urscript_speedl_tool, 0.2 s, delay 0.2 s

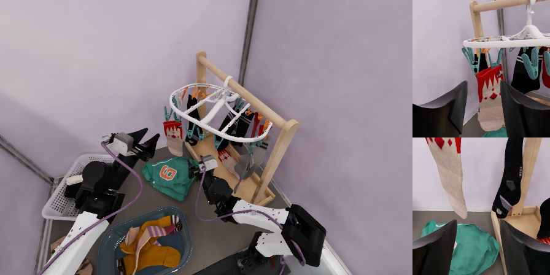R -46 627 451, -41 -21 89, 91 2 42, 53. L -188 436 421, 46 -36 81, 89 16 -43, 42. Camera 916, 0 73 68, 100 0 0

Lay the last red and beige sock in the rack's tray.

speedl(in_tool([0.036, -0.019, 0.031, 0.07, 0.21, 0.03]), a=5) # right
rq_move(73) # right
speedl(in_tool([0.000, 0.000, 0.000, 0.00, 0.00, 0.00]), a=5) # left
rq_move(130) # left
